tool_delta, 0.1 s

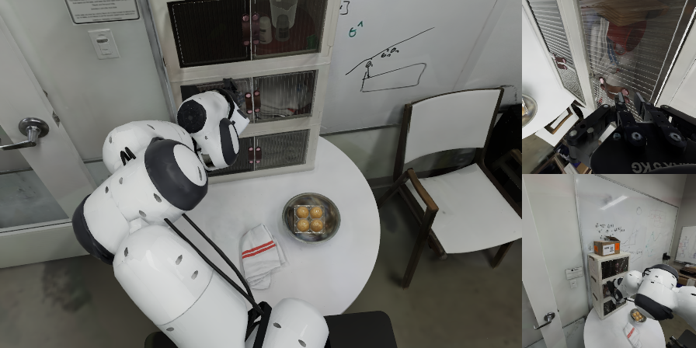R -66 904 878, 25 63 74, -7 -75 66, 23. Camera 1389, 0 83 56, 100 0 0

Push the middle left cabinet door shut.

R475460466504501501540
